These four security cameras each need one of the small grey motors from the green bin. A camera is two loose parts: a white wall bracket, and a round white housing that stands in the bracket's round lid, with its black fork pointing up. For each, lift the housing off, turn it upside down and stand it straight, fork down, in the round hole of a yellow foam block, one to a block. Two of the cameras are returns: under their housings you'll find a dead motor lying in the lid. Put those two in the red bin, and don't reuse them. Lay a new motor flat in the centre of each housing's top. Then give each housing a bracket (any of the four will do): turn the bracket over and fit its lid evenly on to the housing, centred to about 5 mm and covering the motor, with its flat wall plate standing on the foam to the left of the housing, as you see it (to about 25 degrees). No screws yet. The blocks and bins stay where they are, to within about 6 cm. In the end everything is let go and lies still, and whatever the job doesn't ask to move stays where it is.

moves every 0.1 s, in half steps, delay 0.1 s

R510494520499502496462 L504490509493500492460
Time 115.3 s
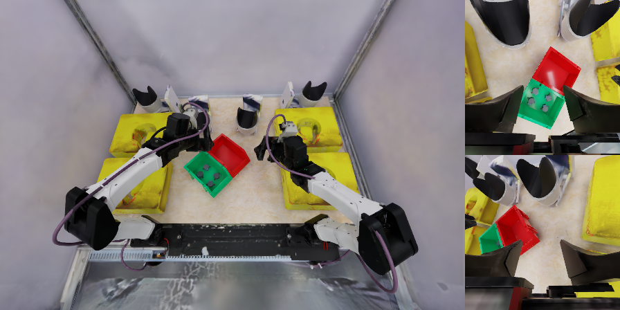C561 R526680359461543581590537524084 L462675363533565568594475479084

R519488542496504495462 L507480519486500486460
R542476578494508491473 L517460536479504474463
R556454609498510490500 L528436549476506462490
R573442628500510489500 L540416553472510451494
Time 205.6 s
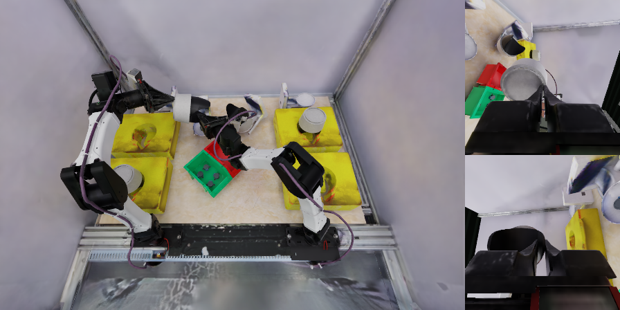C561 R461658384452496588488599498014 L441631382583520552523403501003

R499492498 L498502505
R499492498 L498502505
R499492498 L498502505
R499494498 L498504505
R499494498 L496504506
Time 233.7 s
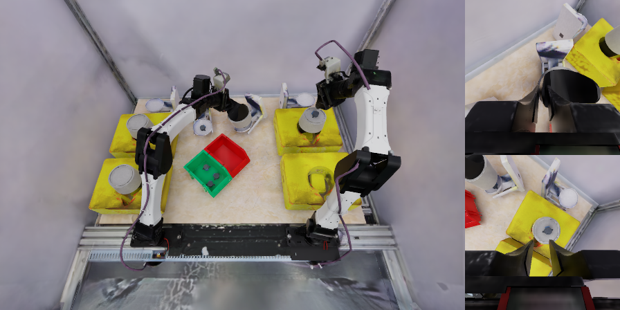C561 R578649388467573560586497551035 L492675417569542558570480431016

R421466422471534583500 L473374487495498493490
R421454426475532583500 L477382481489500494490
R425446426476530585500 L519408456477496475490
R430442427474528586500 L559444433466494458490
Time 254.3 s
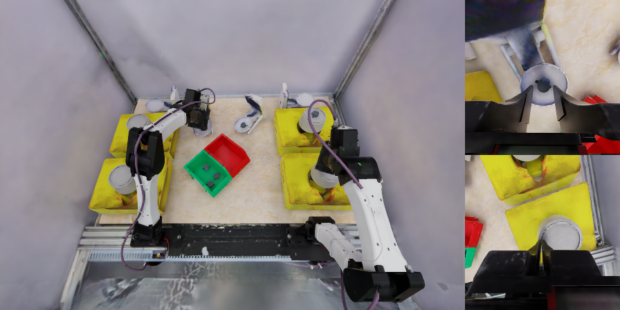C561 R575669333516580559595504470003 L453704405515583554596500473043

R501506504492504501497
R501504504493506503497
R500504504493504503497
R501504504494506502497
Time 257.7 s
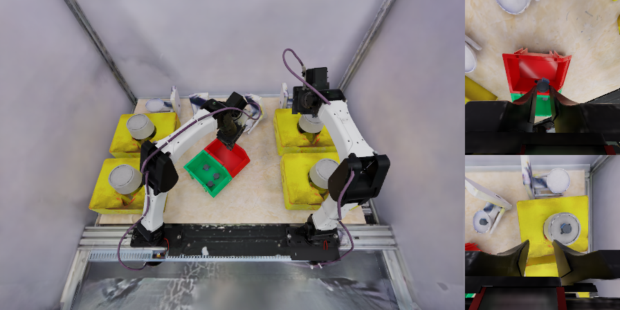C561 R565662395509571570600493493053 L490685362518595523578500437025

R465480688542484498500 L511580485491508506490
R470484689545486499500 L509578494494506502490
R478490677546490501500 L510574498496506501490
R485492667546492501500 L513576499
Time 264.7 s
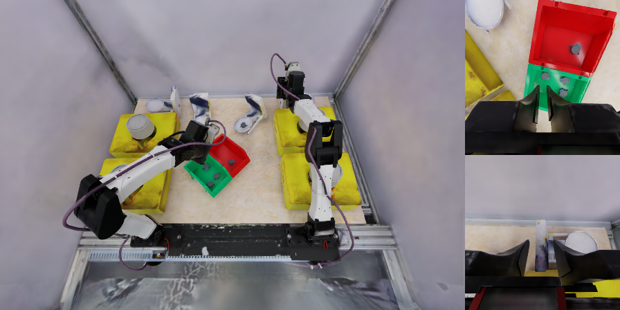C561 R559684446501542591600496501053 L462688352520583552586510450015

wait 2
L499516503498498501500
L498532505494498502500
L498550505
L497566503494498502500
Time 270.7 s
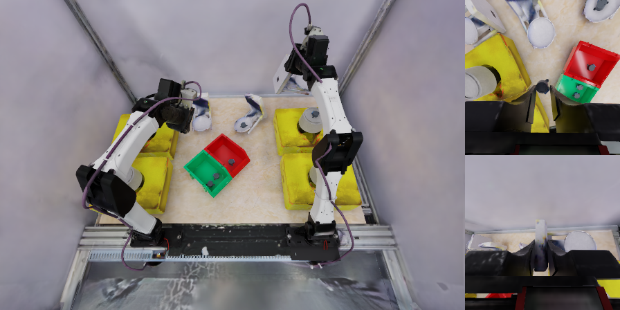C561 R552635433481534592595531508024 L442664375513583554593509464029

R377352396512456573490 L357460546491486493490
R369378393502450570490 L350470538494484496490
R365392388496444571490 L344474536497482497490
R362404385489440569490 L347484533500484500490
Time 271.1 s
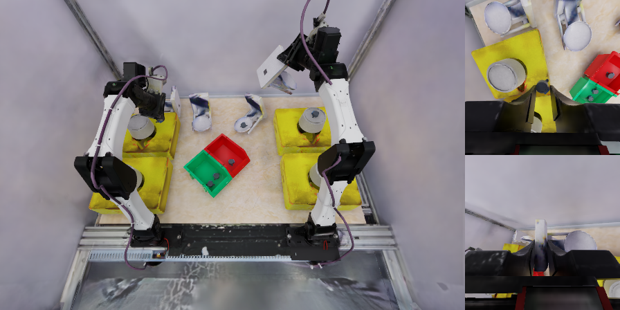C561 R539620421458524588577560520024 L415660385506585553597507479029

R363418383484438567490 L352490533503484503490
R367442383473436562490 L384512529505490502490
R370460386467434558490 L413528530506496504490
R376492394456432552490 L459522523510502503490
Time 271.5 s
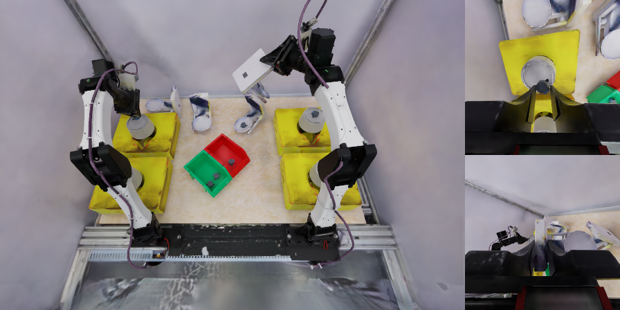C561 R520615408432519571549583525024 L389662390496585552599509493029

R382520403446432549490 L488516520512506502490
R391540410439434542490 L506504515511508500490
R396564419432436536490 L509482512513508499490
R407582429429438528490 L510464513515508500490
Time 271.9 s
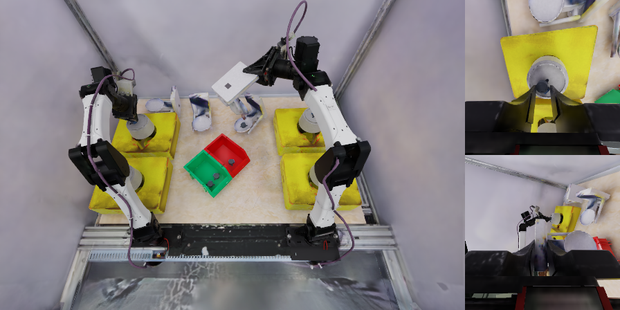C561 R504618395411516544523597512024 L385669391495586550599509494029

R418594434425442523490 L510464509513508499490
R438584443434450518490 L510466504511506500490
R453574448441458515490 L510466504511506500490
R471552460457466511490 L508466503511506500490
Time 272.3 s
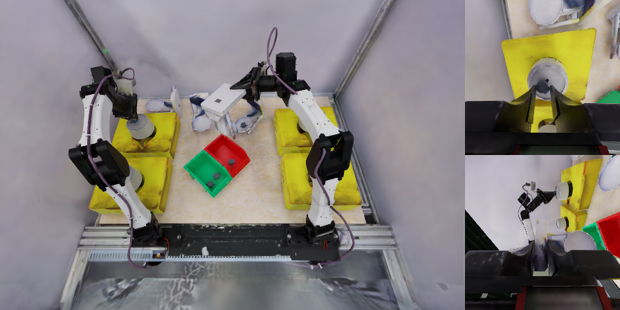C561 R493632389403517517514597482024 L385669392496585552599509493029

R482540466467474509490 L507468501509504501490
R487524473480480508490 L505472502507504501490
R490514476487484505490 L503482501
R491508478491486506490 L501494504
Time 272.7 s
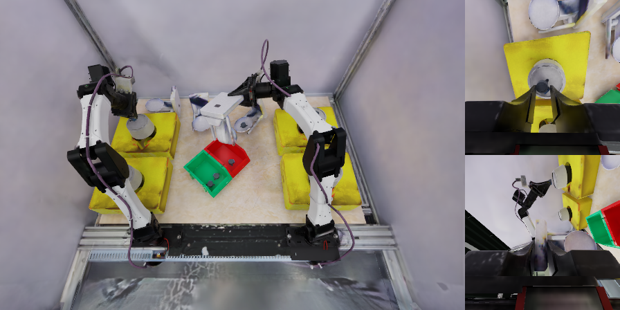C561 R491638387401516507513594469024 L386665392497583555599510492029

R491508478493488505490 L501498504
R490508480493488505490
R490510480495490504490
R491510482494490502490
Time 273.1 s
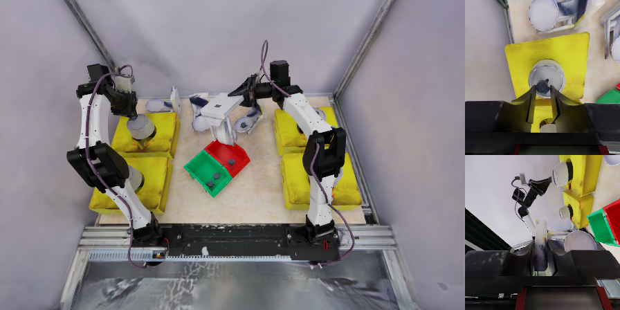C561 R491637386401514505512594468024 L386664392497583556599510491029

R493508488496494501490 L500504500
R498502494 L497506499
L497506499
L497506499
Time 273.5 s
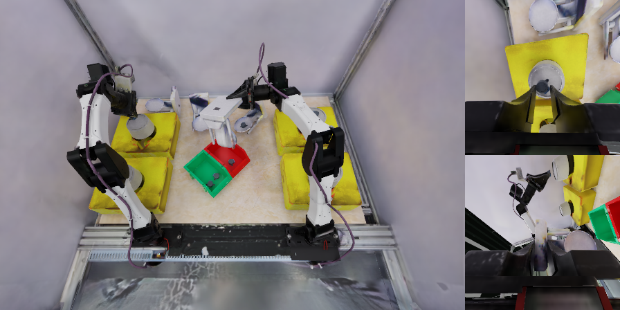C561 R489638384401513501512594467024 L386664393497583556599510491029

L497506499
L497506499
L497506499
L497506499
L497506499
L497506499
L497504499
L499504498
L500504500
L498504501
L497504499
L499504498
L500506500
L500506500
L506496498502498499490
L513488495504500500490
L513496495
L513504495
L511510496
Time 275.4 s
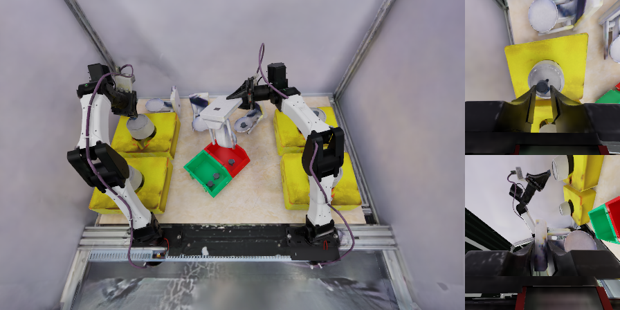C561 R489639384401513501512594467024 L386665392497583556599510491029

L507506497507498501490
L506490500510498503490
L506482500512498502490
L507478501512498502490
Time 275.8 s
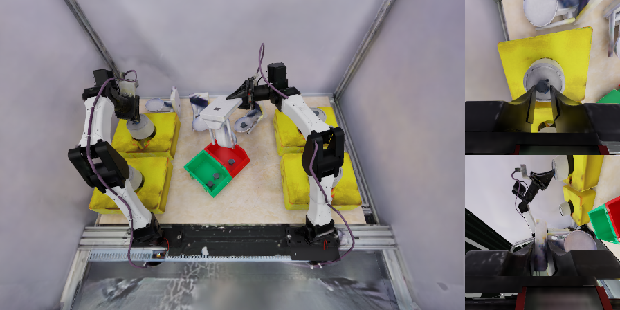C561 R489639384401513501512594467024 L387670392497584553599509490029

L506486500509498501490
L506492498504498500490
L505496496
L504502494502498499490
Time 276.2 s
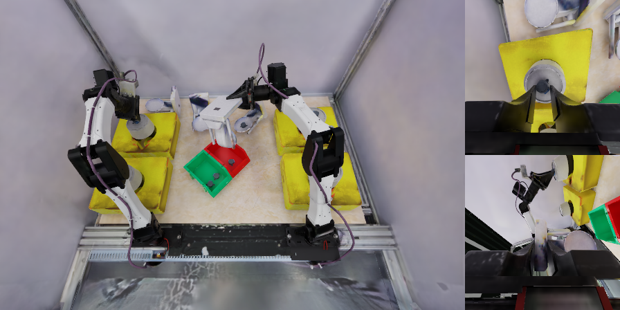C561 R489639384401513501512593467024 L387670392497584554599510490029

L504502494
L504500494
L505498496
L504498494
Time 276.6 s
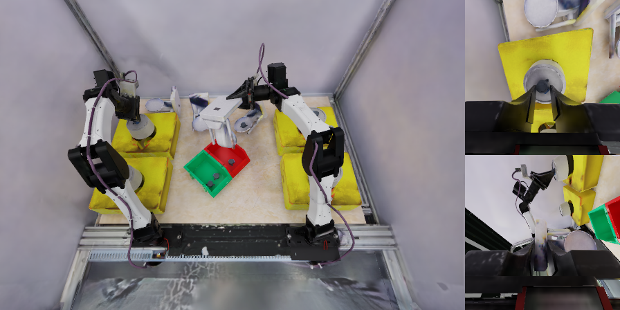C561 R489639384401513501512593467024 L387671392497584554599510490029

L504498494
L504498494
L503498492
L505498491
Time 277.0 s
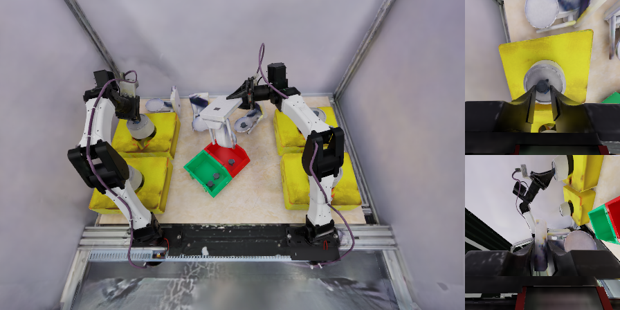C561 R489639384401513501512593467024 L387671393497583555599510491029

L504498494
L503498497
hold
hold
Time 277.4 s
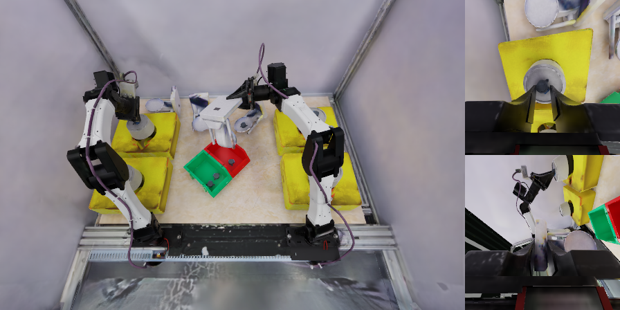C561 R489639384401513501512593467024 L387671392497583555599509491029

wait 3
L502498499498500501516
L502498499498500501516
L502498499498500501515
L498496501
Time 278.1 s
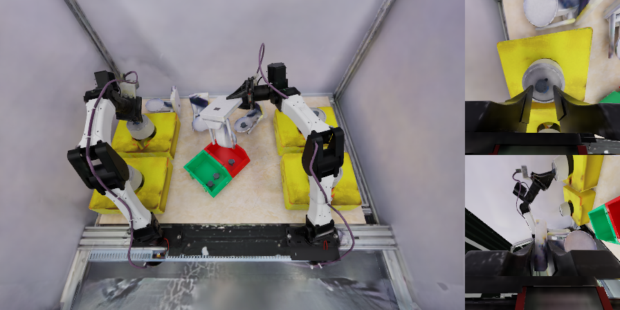C561 R489639384401513501512593467024 L387671391497584554599509491043

L495494504
L493494505
L494494507
L496494506
L496494506
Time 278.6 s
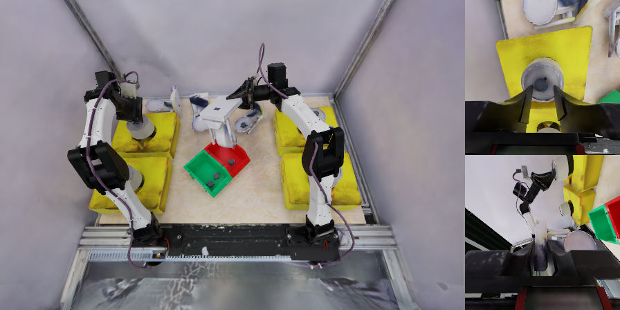C561 R489639384401513501512593467024 L388671391497584554599509491044

L499464496510500503500
L500432489519500503500
L518402486527514502538
L536382483533528502538
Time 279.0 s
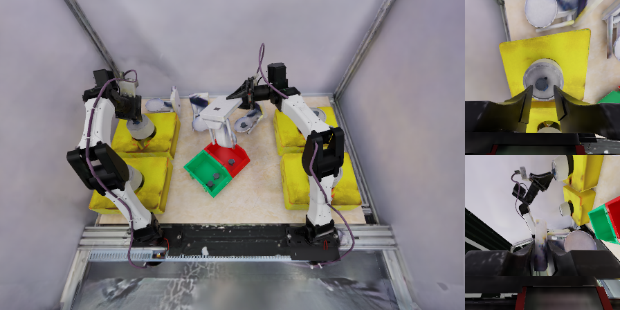C561 R489639384401513501512593467024 L388667391496582557599511492050

L566394489544548502527
L587416496550566502500
L603448493554576500500
L616462495556582501500
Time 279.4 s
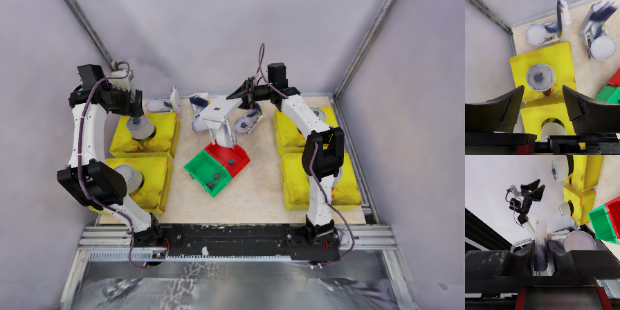C561 R489639384401513501512593467024 L394651387506569572596515478082

L622466492560584504500
L624458487565584506500
L625450478570582509500
L626446469573580510500
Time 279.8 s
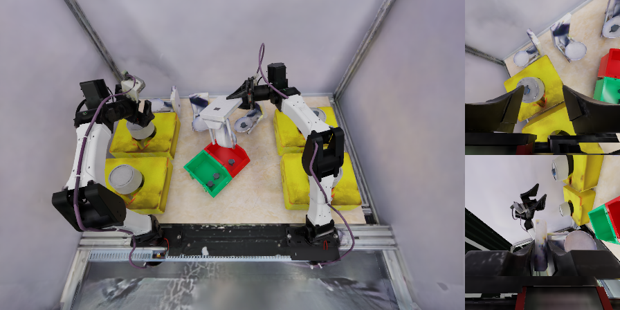C561 R489639384401513501512593467024 L410647383532551580584524451082

L626446459574580512500
L624448450574578512500
L621454441574576513500
L619460431572574514500
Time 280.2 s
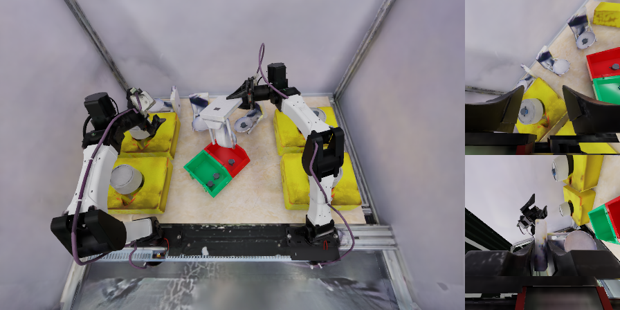C561 R489639384401513501512593467024 L426640376557527577563546437082

L615462422573572516500
L612464414573572516500
L607472406574570518500
L603478401573566516500
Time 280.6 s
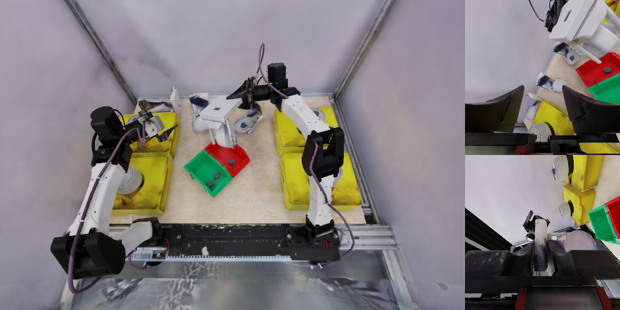C561 R489639384401513501512593467024 L442633364579508561539570440082

L597486403571562515500
L591490405568558514500
L581502433554546511500
L573516456540534508500
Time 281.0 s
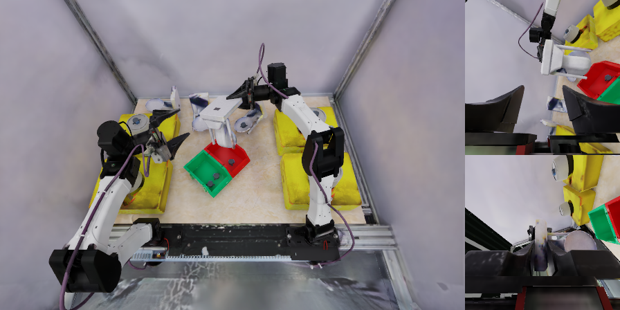C561 R489639384401513501512593467024 L457628350593497536519589459082

L559532492517520506500
L548544517501510504500
L528546528493502503500
L513540527493498503500
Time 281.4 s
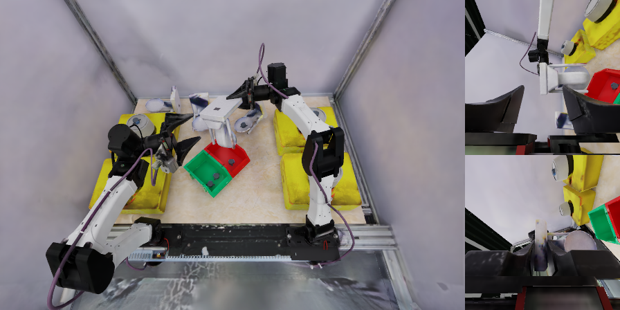C561 R489639384401513501512593467024 L467628346597495522512594469082

L503526518
L501522513
L501522513
L501524513
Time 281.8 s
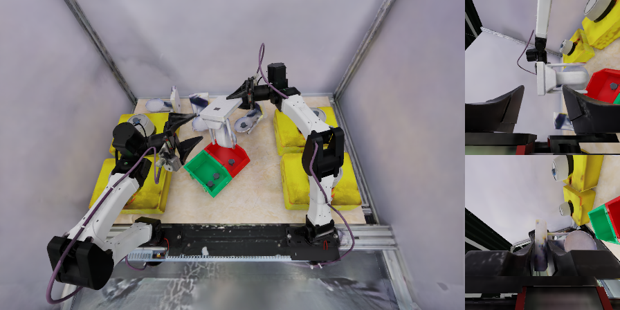C561 R489639384401513501512593467024 L468629347597496523511594468082

L500522511
L501520508
L501514504
L500512500
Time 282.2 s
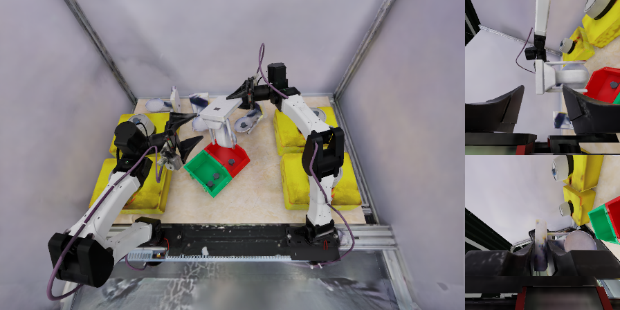C561 R489639384401513501512593467024 L468631348597497524511594468082

L501510497
L501506497
hold
hold
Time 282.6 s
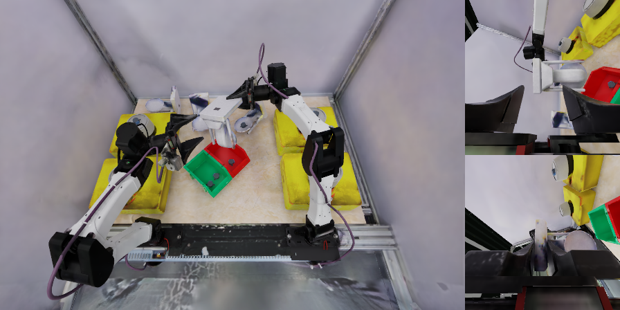C561 R489639384401513501512593467024 L468632348597497524511594466082

hold
L516498507501500497500
L530500516503500497500
L543502526
L541502533
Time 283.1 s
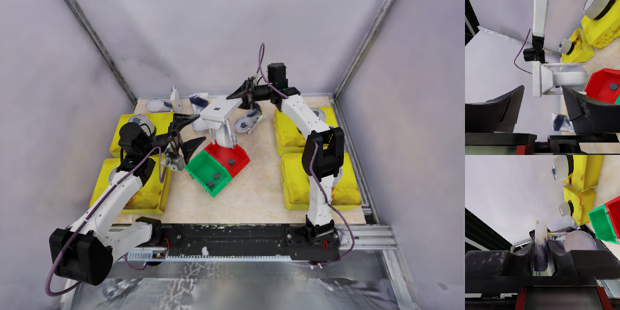C561 R489639384401513501512593467024 L471633349598497522511594467082

L530494531503494497500
L524480527507494495500
L518468523509494496500
L517466521509496496500
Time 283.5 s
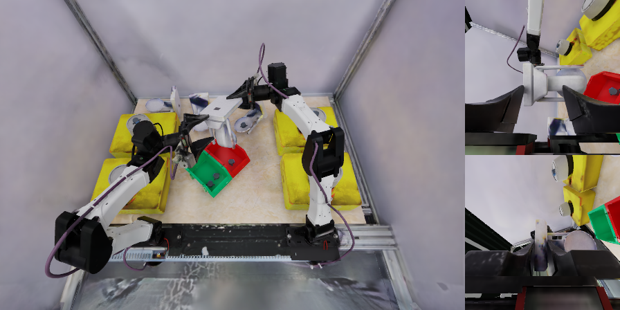C561 R490639384401514502512593467024 L477637352597497522511593464082

L517470521507496497500
R499498496 L514474520506496498500
R499498496 L513472516507496497500
R499498496 L513470516507498497500
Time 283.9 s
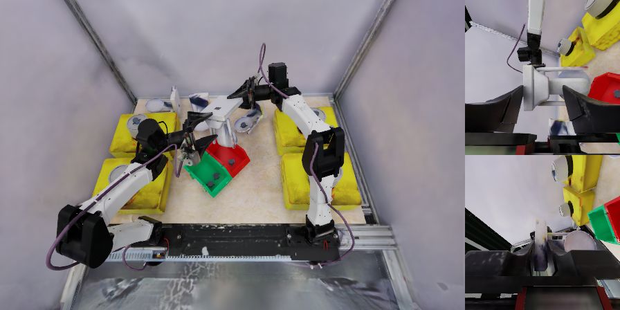C561 R490639385401514502512593467024 L479637354597497523511593465082

R499498496 L512470514507498497500
R499498496 L509470512507498497500
L506470509507498497500
L502470506507500497500
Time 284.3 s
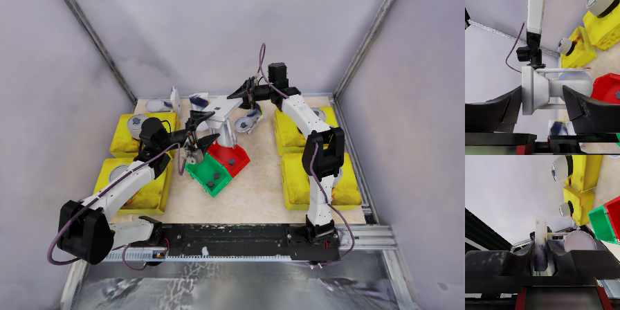C561 R490639384401514502512593467024 L481637356597497524511593464082

L500470506507500497500
L500468506509500496500
L500468506507500497500
L500472504507500497500
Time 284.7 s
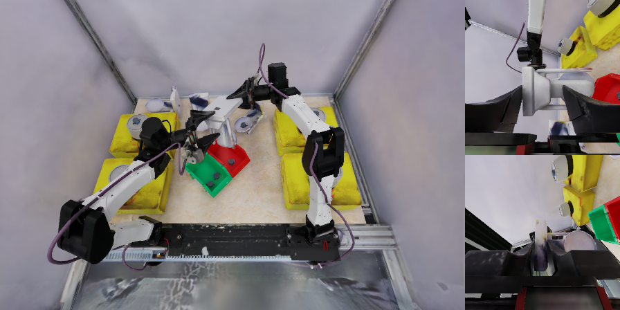C561 R490639384401514502512593467024 L481636356597497524512593465082

L499482503
L498496501
hold
hold
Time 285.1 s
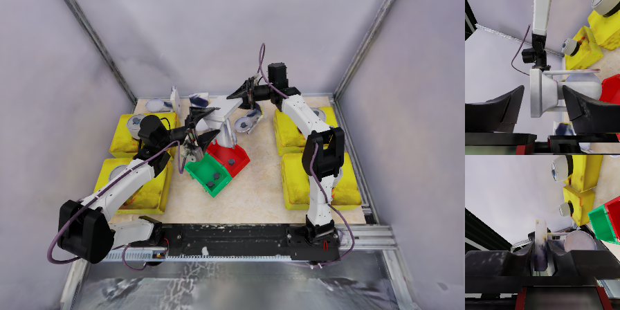C561 R490639384401514502512593467024 L481633356597495524513594468082

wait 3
L501502497498500501460
L501502497498500501460
L500502500498500501460
L498500501500500500460
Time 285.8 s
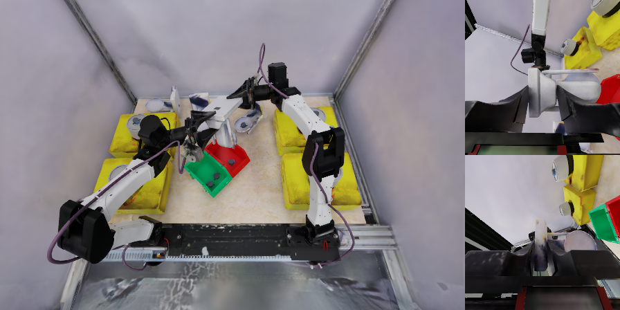C561 R490638384401513501512593466024 L482633356597495523513594468055

L498500501500500500460
L500500500500500500460
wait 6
R500502500500500500527
R500502500500500500527
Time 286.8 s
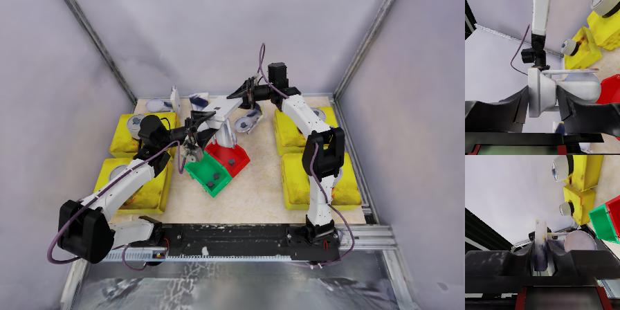C561 R490638384401513501512593466024 L482633356597495523513594468055

R500502500500500500525
R499504503
R500506504
R500504504
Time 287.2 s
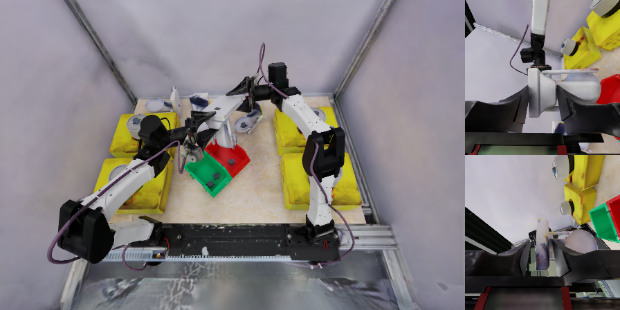C561 R490638383401513500512593466049 L482634356597496524512594467055

R498504505
R498502505
R500502504
R514500525504502499500 L486500480498498501490
R530498544506504500500 L469504461494498502490
R533506567515510494490 L449482454490490502490
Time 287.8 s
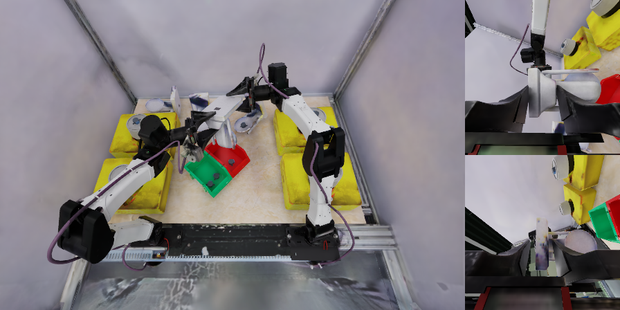C561 R490637384401513500512594467049 L481634356597496524512593467055

R537530587519516488490 L432462454485482500490
R517544575533522474492 L416458490474466500490
R495548552547528462500 L405464527463454500490
R481558533555528450500 L391466563456440498490
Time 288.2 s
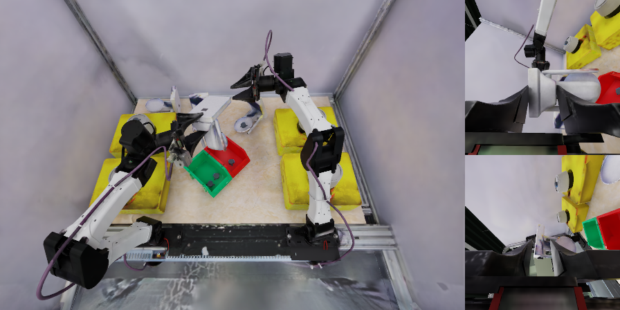C561 R494635392402516510515597482040 L471626350594495533516593466055

R479566528561526441500 L380472578454434497490
R485564523564520434500 L373482575452430493490
R498556522569518429500 L367490570453430491490
R513566527566512422500 L360492560454428488490
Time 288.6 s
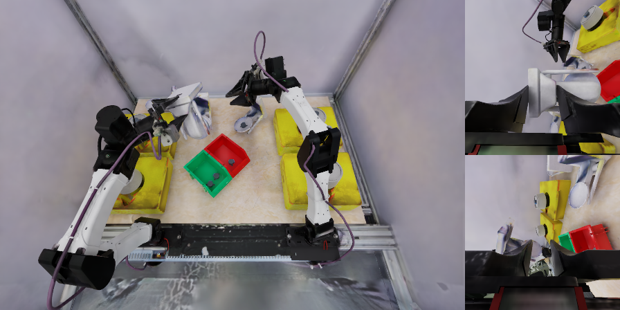C561 R490647395410537525539592504040 L453617361579501561530586458055

R523584532560510418500 L356490549456428487490
R533598534553504412500 L351486536459428484490
R540606536547502408500 L349486526463430483490
R550604538544498405500 L347496516461430479490
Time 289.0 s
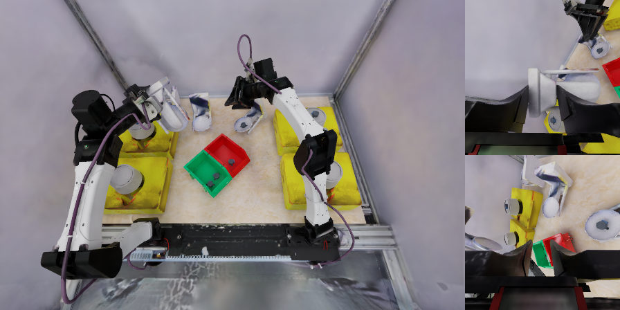C561 R491658397428558539569568526040 L432613369553511584550576458055

R556610542539496403500 L348504509461432477490
R563620546532496401500 L351516504458432471490
R570624545526496399500 L353524498460434469490
R572612545523496402500 L358540494459436462490
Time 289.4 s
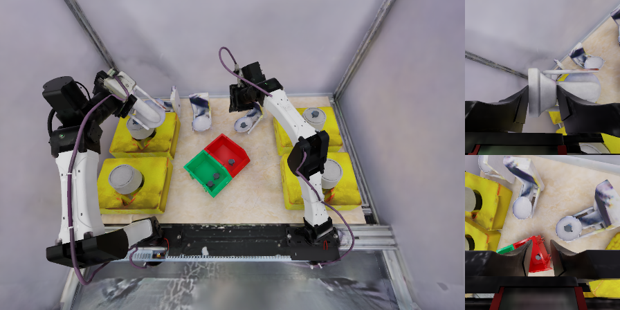C561 R496669400454573550587528540040 L407612372523523595571563468055

R574596546522496405500 L363550492458438459490
R567578544519496417500 L374568492458444454490
R563564544518498426500 L383578493458448450490
R547562537513502445500 L401598494459456445490
